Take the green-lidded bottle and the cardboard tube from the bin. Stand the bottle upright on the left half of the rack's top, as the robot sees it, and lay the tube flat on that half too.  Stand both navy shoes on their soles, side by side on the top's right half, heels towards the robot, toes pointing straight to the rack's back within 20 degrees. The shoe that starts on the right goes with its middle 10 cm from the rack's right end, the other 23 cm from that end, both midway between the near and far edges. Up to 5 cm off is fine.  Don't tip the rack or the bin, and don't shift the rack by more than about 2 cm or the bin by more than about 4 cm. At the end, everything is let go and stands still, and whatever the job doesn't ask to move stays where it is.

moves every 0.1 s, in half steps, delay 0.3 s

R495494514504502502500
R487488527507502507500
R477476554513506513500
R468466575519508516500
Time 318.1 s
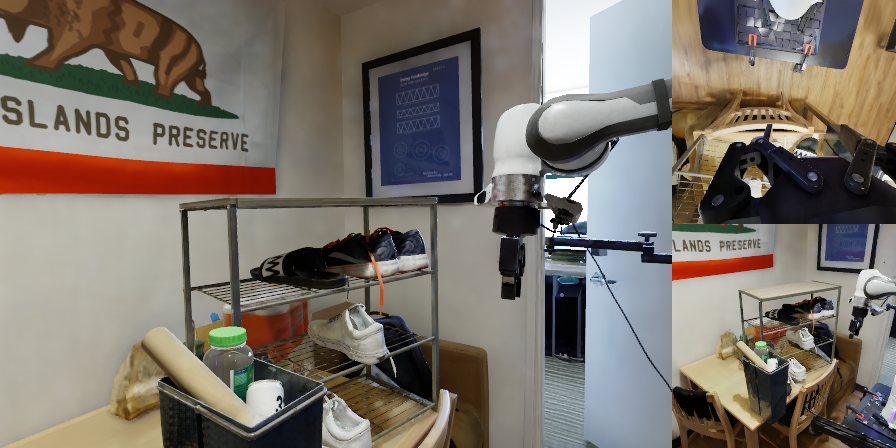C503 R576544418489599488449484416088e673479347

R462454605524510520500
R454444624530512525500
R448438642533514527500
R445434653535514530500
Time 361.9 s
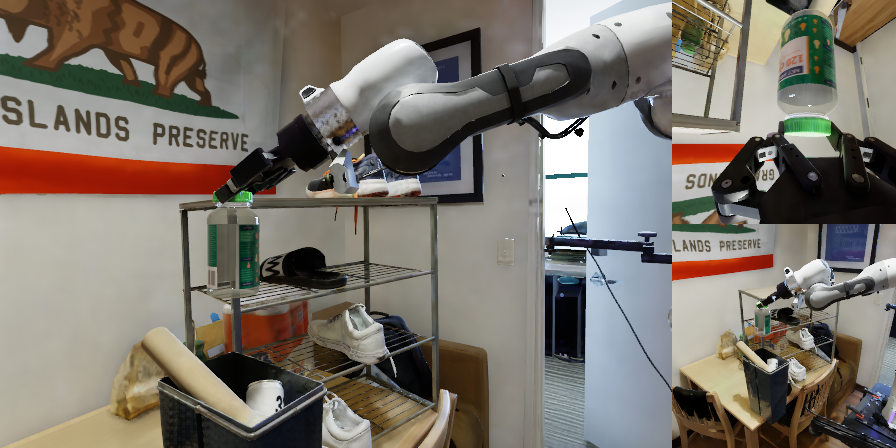C503 R456492399418554516482502402059e622465370

R480360504
R475382506
R469400505
R467428507
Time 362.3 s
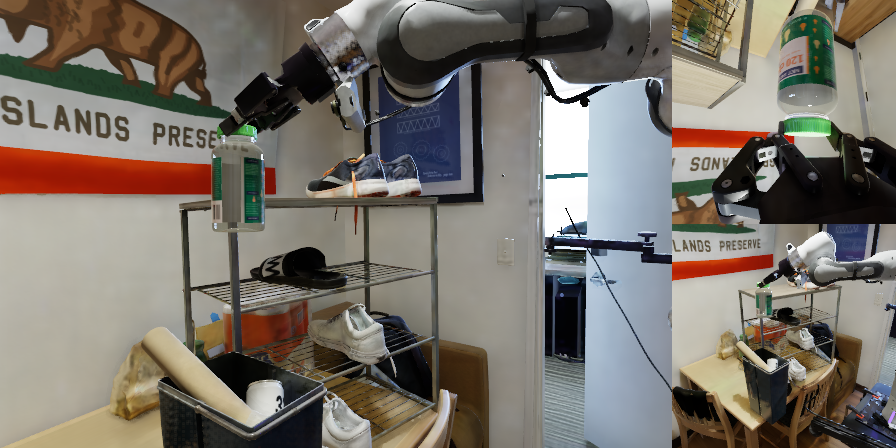C503 R459468398418555516482501402059e623464370

R467448507
R469470505
R471486505
R476496504
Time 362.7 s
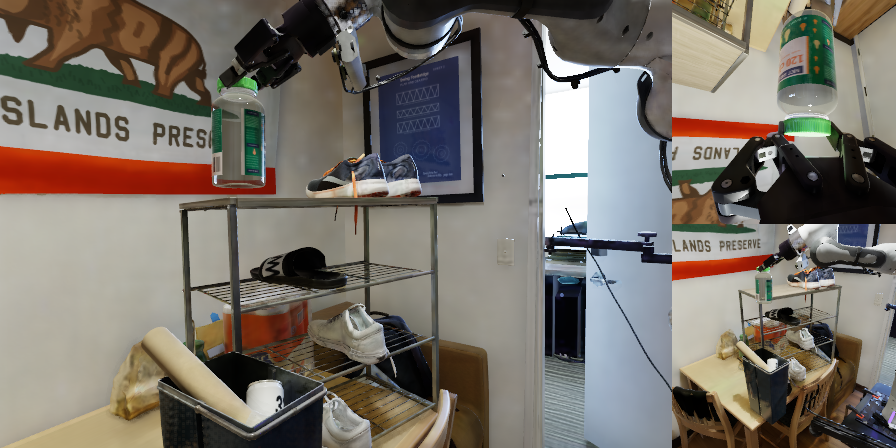C503 R459452398418555516482501402059e620465371

R480500502
R482500502
R484500502
R486498503
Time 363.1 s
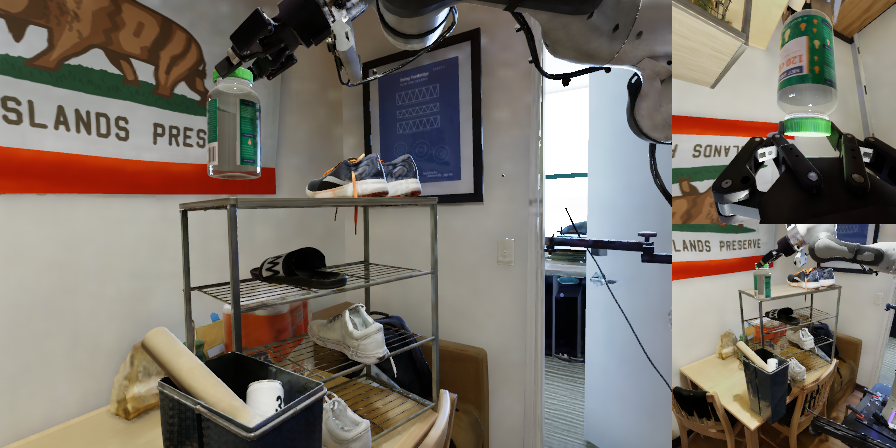C503 R457450398418555515482501402059e617465372

R490498501
R494498501
hold
hold
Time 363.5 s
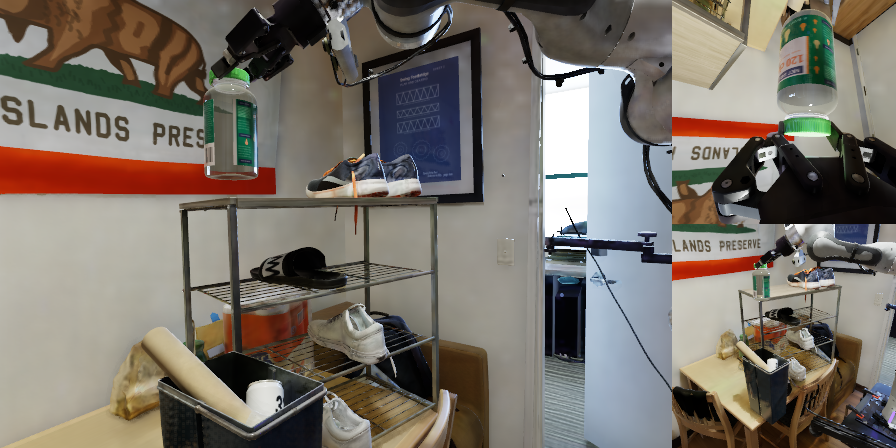C503 R456450398419556515482500402059e615466373

hold
hold
hold
hold
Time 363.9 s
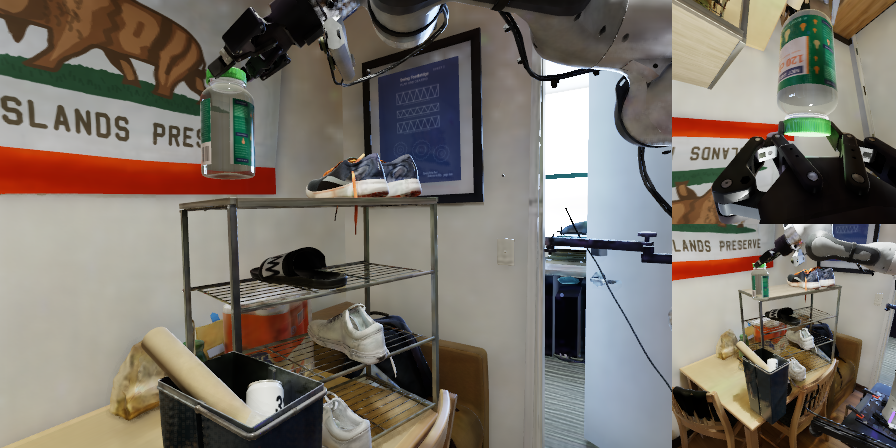C503 R455450399419557514482500402059e614466373

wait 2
R504502498
R504502498
R501502514500502500490
R499502530500504500490
R496502558500508500490
R490502577502510500490
R482500605502512500490
R474498622500514502490
R468496642500516502490
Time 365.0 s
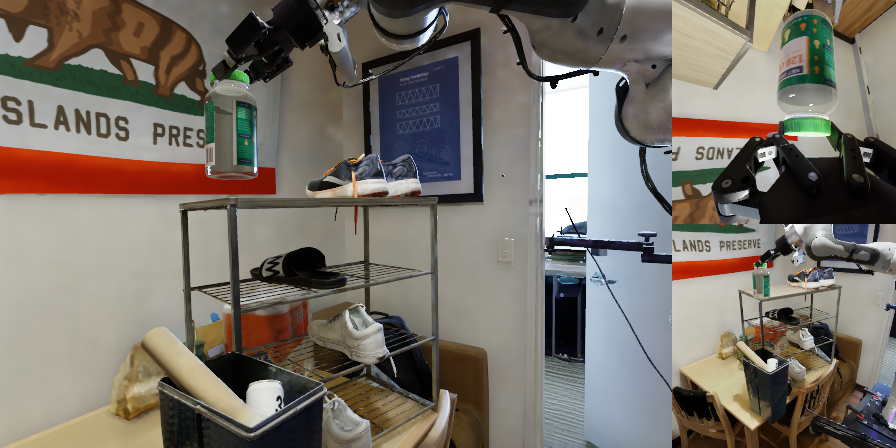C503 R456450403419557517480500402059e613466374

R463496655500518500490
R461494653502516500490
R459492647502516500490
R457496626502512502490
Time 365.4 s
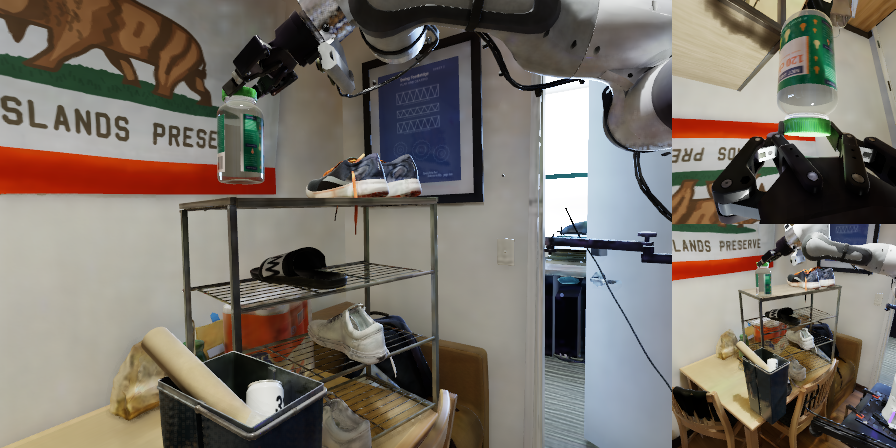C503 R455451422421557524471499404059e609468378

R459500609504510502490
R458516576504506502490
R461528552
R465530527
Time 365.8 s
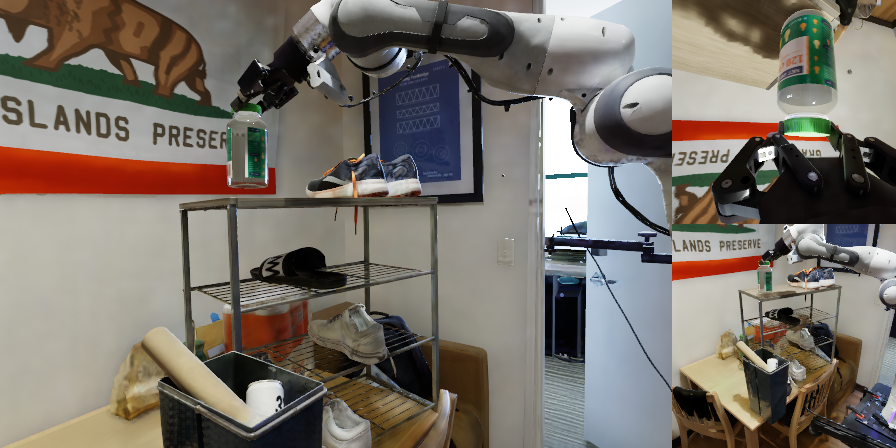C503 R453451442424557531462499408059e600471384

R471524511
R478510504506498503490
R482502500506496505490
R484502498504496502490
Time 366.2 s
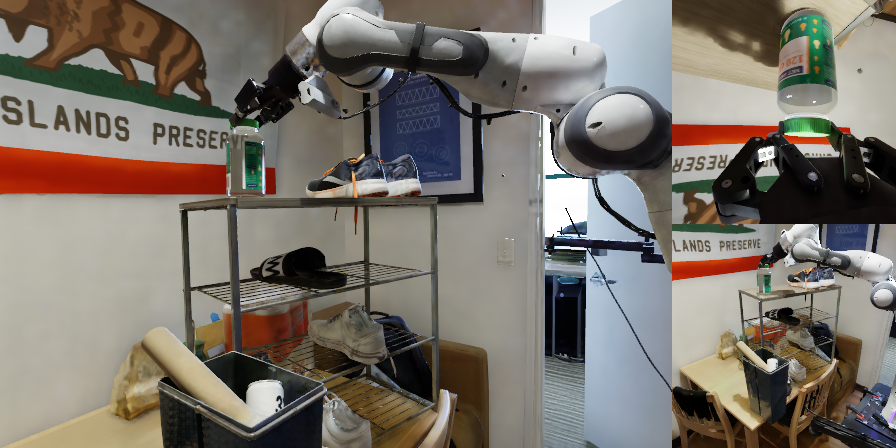C503 R449456453426558533458499409059e594475389

R484502498504496502490
R484502498504496502490
R484502498504496502490
R486502499504496502490
R488502499
R490502497
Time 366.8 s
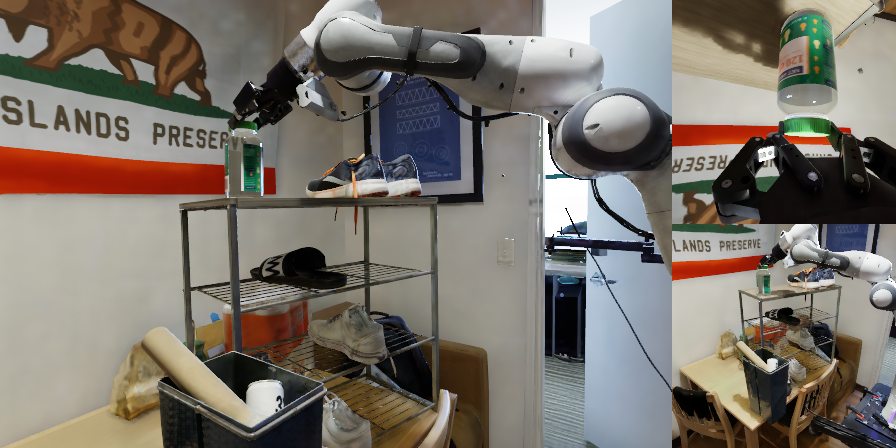C503 R448457454426558534458499409059e594476389

R494502497
R496502498
hold
hold
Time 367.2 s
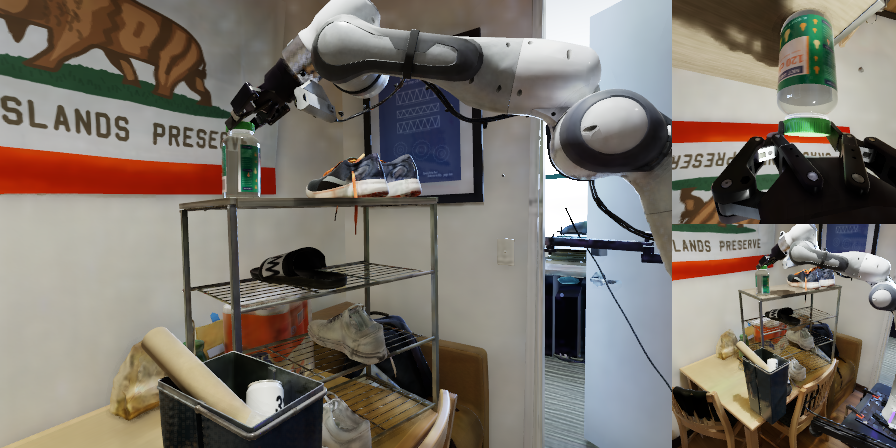C503 R447457454425556534459500409059e593476389

hold
hold
R500502498500500500520
R500502498500500500520
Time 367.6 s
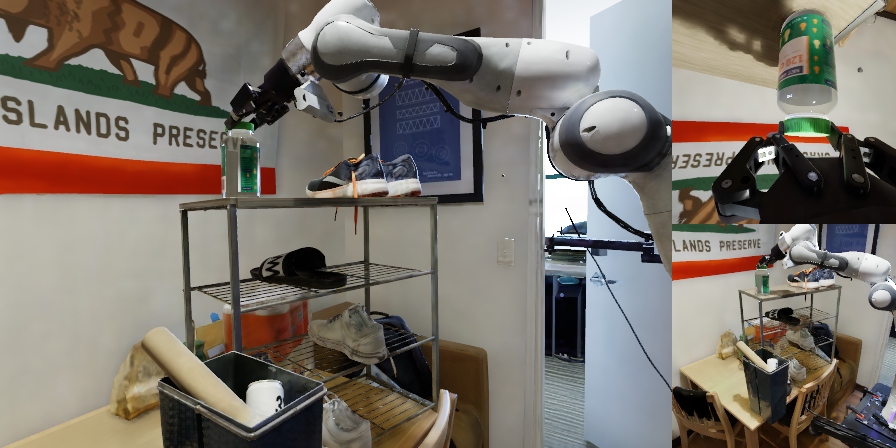C503 R447457454424556533460500408059e593476389

R517498492500500500520
R534492485500502500513
R567482472
R598478459
